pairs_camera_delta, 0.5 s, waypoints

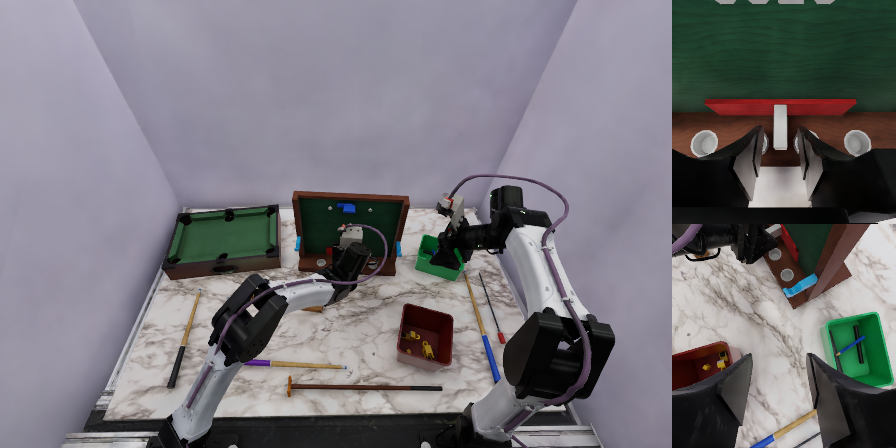R 259 71 782, -67 12 73, 53 -61 58, 57. L 36 106 977, 5 -41 91, 100 5 -3, 33. Camera 840, 1 -68 -73

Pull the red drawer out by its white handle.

R: position x=+0 y=+0 z=+0 rotation rx=+0.1 ry=+0.0 rz=+0.0 grip=+1 | L: position x=+0 y=+0 z=+0 rotation rx=+0.0 ry=-0.1 rz=+0.2 grip=-33
